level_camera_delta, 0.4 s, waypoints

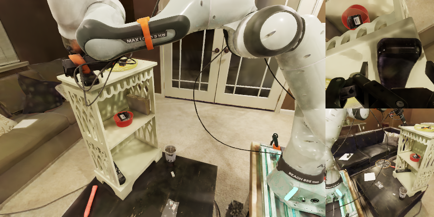R -298 211 609, -23 84 49, -89 2 -45, 88. Camera 963, -2 51 86, 100 3 0

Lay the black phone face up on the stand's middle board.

R501501501500498502460
